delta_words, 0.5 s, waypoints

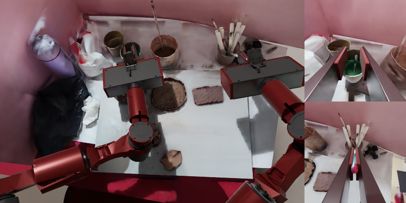R 178 597 307, -12 62 77, 99 0 16, 3. L -133 643 373, -18 31 94, 98 0 19, 23. Camera 731, -10 95 31, 99 10 0

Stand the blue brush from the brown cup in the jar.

R right 10 up 74 near 54 tipaway 0 close 3 L left 31 up 80 near 64 tipnear 7 ccw 3 tipright 9 close 1
